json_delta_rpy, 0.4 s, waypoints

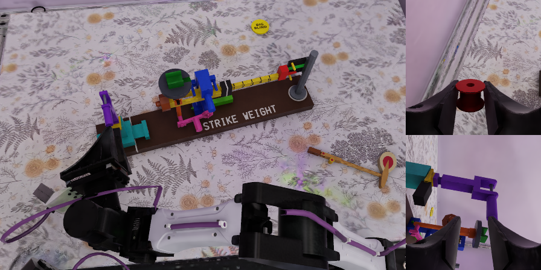R 258 179 167, 97 22 -7, 3 20 98, 35. L 199 439 295, 84 31 -43, 35 -94 0, 29. Camera -47 19 813, 42 -2 -91, -7 -100 -1

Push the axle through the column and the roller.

{"right": {"position": {"x": -1.0, "y": -2.2, "z": 22.9}, "rotation": {"roll": 11.0, "pitch": -1.9, "yaw": -1.5}, "grip": 0.42}, "left": {"position": {"x": 0.1, "y": -0.2, "z": 0.0}, "rotation": {"roll": 0.0, "pitch": 0.0, "yaw": -0.1}, "grip": 0.00}}
